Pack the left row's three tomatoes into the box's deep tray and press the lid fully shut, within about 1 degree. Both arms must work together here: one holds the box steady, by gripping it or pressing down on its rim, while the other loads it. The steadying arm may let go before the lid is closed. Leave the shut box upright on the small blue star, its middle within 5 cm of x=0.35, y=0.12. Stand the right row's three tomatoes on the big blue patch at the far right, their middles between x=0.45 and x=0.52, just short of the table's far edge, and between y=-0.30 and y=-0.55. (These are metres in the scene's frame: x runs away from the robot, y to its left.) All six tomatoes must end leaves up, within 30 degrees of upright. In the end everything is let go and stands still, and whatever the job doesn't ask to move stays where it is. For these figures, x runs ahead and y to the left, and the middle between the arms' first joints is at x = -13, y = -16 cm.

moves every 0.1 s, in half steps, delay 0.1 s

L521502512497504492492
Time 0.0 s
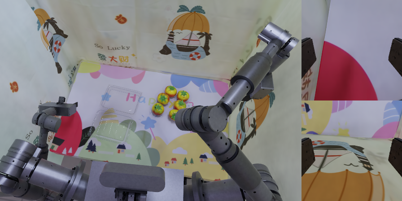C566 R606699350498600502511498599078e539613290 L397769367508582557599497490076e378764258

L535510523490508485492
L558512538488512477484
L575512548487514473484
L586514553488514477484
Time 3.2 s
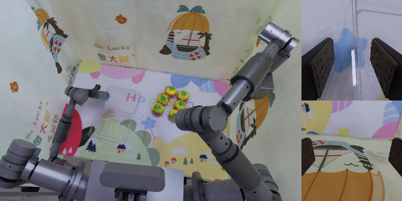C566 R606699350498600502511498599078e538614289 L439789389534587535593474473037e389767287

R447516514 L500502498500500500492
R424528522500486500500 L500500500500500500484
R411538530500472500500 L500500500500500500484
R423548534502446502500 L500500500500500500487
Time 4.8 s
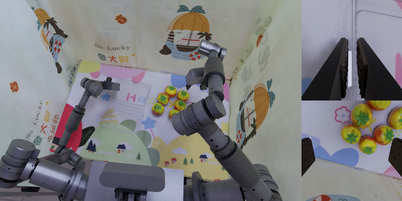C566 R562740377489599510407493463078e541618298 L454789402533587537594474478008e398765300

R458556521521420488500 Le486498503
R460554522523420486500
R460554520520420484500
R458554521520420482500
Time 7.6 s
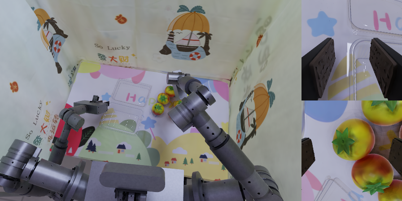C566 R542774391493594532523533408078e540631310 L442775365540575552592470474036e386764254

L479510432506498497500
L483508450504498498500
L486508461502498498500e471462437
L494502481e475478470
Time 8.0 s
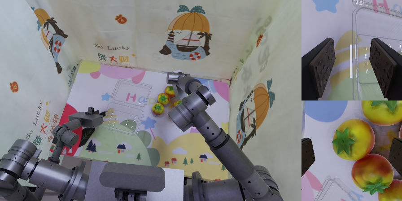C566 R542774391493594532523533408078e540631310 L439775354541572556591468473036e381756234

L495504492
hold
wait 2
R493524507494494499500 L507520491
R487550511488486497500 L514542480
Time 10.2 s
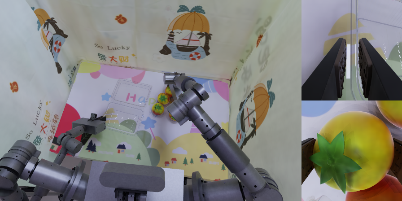C566 R539789395492596525530527408069e541644319 L441785350541572556591468475012e379750225

R500500500500500500492 L500500500500500502495
L500500500500500502495
R500480498 L500500500500500500495
R500460496
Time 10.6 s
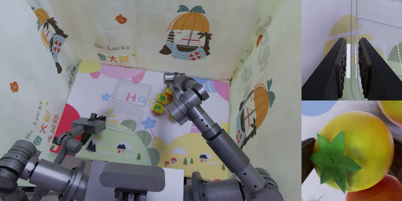C566 R540788394493597525530526408069e541642318 L441784351540572556591469474012e379750225

R500432496
R499410494
R470418481500484502490
R438432468498470502490
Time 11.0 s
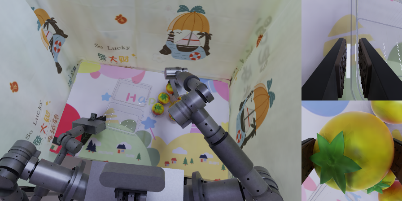C566 R537772392491596525535526410069e541633312 L441784351540572556591469474012e378750225

R419462460498464502490 Le488498503
R407488458500458504490 Le486498503
R405498454500456504490
R405498454500456504490
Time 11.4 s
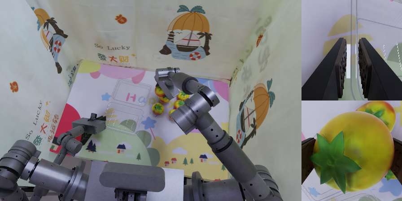C566 R518768382482596519560526425069e541627307 L442784351541572556591468475012e378750225

R405498456501456506490
R407498456503456506490
R407498456503458508490
R405498456505458508490
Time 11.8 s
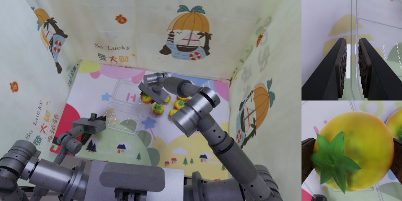C566 R495767371471595512583532453069e541627307 L442784351541572556591468475012e378750225

R407500456507458507490
R409500455507458509490
R415500461507462509490
R424502464505468508490
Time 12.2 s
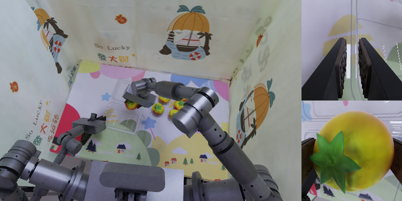C566 R477767363462592508590539479069e541629308 L442784351541572556591468475012e377750225

R437510472505474506490
R448518479505480506490
R465522488502488502490
R479524496
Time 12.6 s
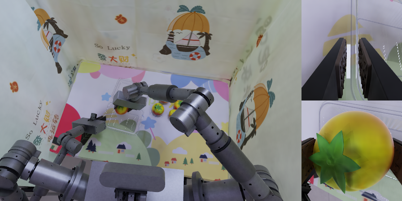C566 R465771359458591505591542495069e539633309 L442784351541572556591468475012e377750225

R490514497
R498504498e507502509
Re509500509
hold
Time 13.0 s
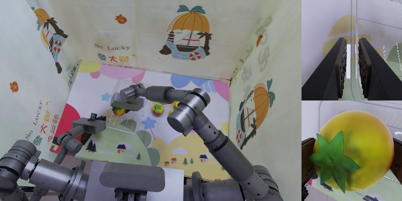C566 R464772358459591505591541495069e538635310 L442784351541572556591468475012e377750225

hold
hold
hold
hold
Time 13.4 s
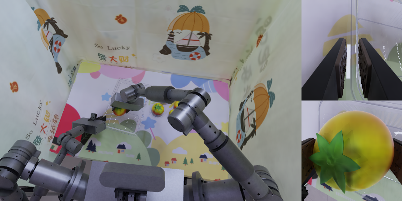C566 R464772358459591505591542495069e538637311 L442784351541572556591468475012e377750225

R492522501
R484542504
R480552502
R478552500
R482546500
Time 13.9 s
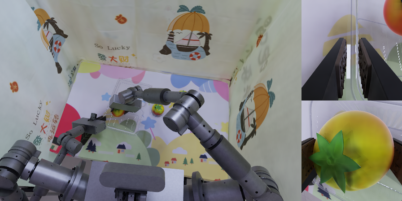C566 R460781359458591505591542495069e535643312 L442784351541572556591468475012e377750225

R484538500
R488528499
R492522499e501520512
R496512500e505512510
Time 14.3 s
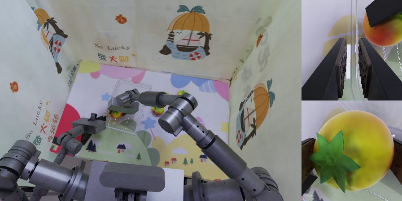C566 R457788359459591505591541495069e533650314 L442784351540572556591468475012e377750225

hold
hold
hold
R500500500500500502514
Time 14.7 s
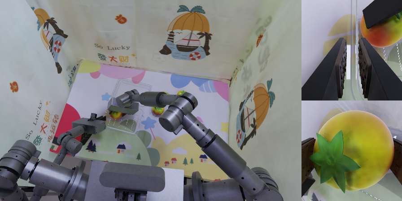C566 R457788359458591505591542495072e533650315 L442784351540572556591468475012e377750225

R500500500500500502510
R512474499
R522448498
R538422502
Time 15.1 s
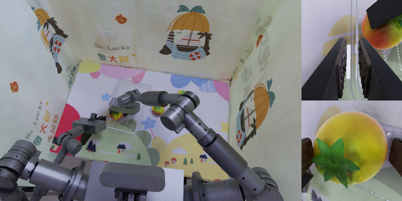C566 R461782359458591504591542495079e537643314 L442784351541572556591468475012e377750225

R553406503502502500500
R576426516502508496500
R597452528501514494500
R612478532501518492500
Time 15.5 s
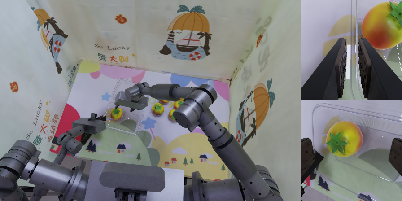C566 R480769362463592508592538488079e545629311 L442784351541572556591468475012e377750225

R612490536503520490500
R612494536503520490500
R612496536503520492500e537474504
R614496536503522492500
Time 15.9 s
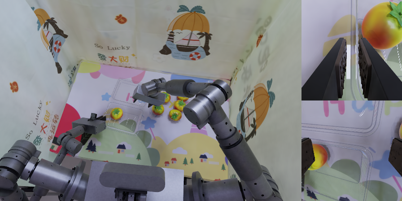C566 R504768370472595515591531474079e551622311 L442784351541572556591468475012e377750225

R612496534503520492500
R604498533503518494500
R596498530505518493500
R573512528504514496500
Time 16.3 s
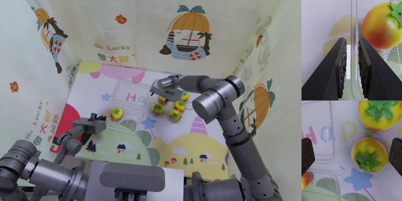C566 R524767376479596521589527464079e556620312 L442784351541572556591468475012e377750225

R555526524502510496500
R530532515502506498500
R505534512
R498522504
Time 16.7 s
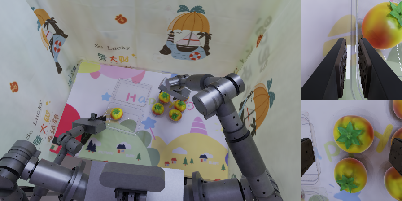C566 R532773381482596523587526459079e557622315 L442784351541572556591468475012e377750225

R500506498
hold
hold
R497526506498506502500
R494550515498514502500
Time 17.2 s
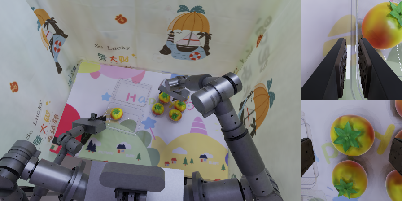C566 R531777382482596523586527456079e555627318 L442784351541572556591468475012e377750225

R494554515498510502500
R491554511
R493544507
R494534505
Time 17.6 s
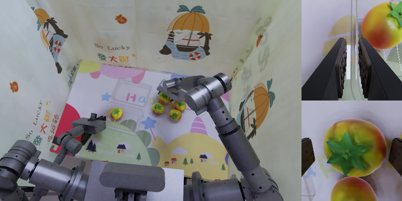C566 R529787385482596523584527454079e553634322 L442784351541572556591468475012e377750225

R498518502
R500504500
hold
hold
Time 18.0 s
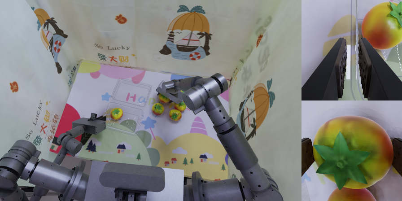C566 R529789385482596523584527454079e553636323 L442784351541572556591468475012e377750225

R500500500500500500492
R502500498500500500492
R500500500500500500484
R500500500500500500484
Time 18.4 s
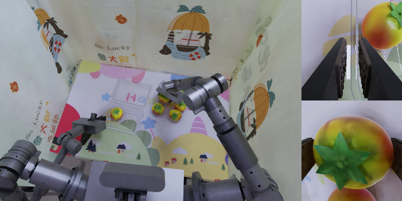C566 R529789385482596523584527454070e553636323 L442784351541572556591468475012e377750225

R500500500500500500484
R500500500500500500492
R500500498500500500492
R502478498500500500492
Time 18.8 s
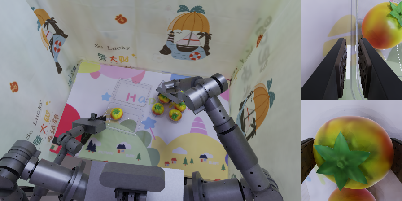C566 R529788384482596523584527454070e553634322 L442784351541572556591468475012e377750225

R504458498
R502428496
R501404492
R467416471500490502490
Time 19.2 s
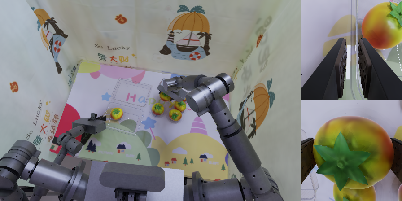C566 R529772382481596523585527455070e554626315 L442784351541572556591468475012e377750225

R434436449500480502490
R417466436500474504490
R409488433500472504490
R408498431500472504490
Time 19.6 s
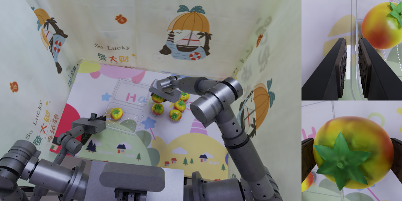C566 R511766368475595518591529472070e552619308 L442784351541572556591468475012e377750225

R408498431500472504490
R415498437500474504490
R421498440502476504490
R435506455502482504490
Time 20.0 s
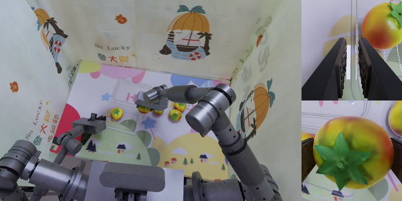C566 R495766356470594514594532488070e548619304 L442784351541572556591468475012e377750225

R446514465502484504490e486514501
R464522482500490502490
R477528492
R490518497
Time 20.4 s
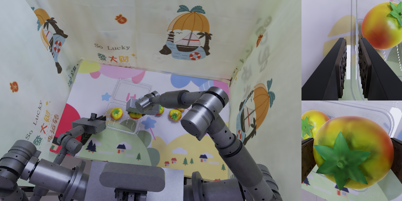C566 R486770352467594512594533496070e544622304 L442784351541572556591468475012e377750225

R498504498
hold
hold
R492522503
R484542504
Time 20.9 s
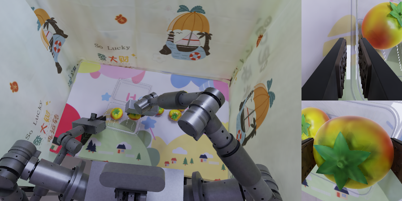C566 R484773352467594512594534496070e541626306 L442784351541572556591468475012e377750225

R482552502
R482554504
R486548503
R488540503
